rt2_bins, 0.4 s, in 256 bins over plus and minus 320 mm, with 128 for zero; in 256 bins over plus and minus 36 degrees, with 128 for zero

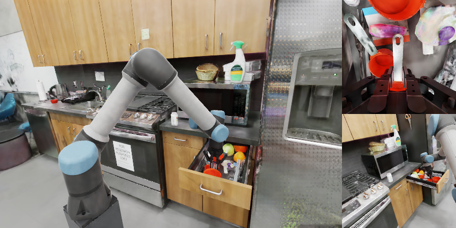R 545 -265 -78, -23 -5 -97, 21 -98 0, 17. Camera -204 -552 483, 76 57 -31, 59 -81 -6

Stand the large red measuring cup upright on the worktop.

0 128 128 136 128 128 128 254
